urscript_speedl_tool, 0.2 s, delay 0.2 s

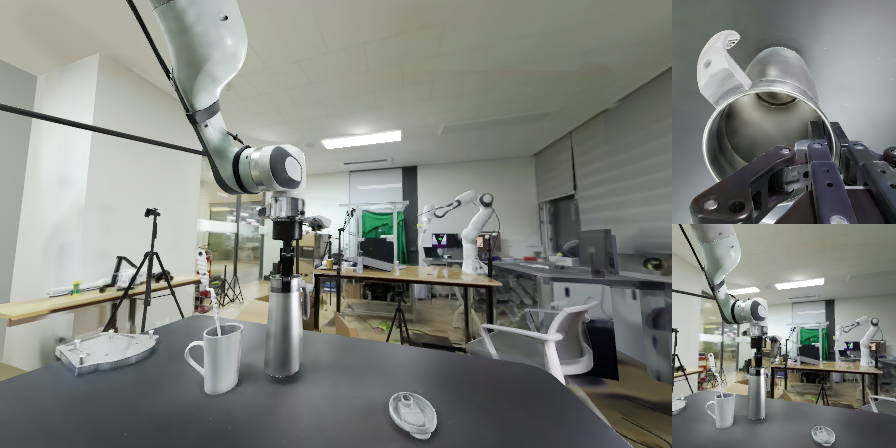R -123 113 539, 0 100 0, 25 0 -97, 6. Camera 343, 0 -8 100, 100 -1 0

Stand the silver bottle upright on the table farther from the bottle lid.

speedl(in_tool([-0.057, 0.139, -0.011, 0.00, 0.00, 0.00]), a=5)
rq_move(254)
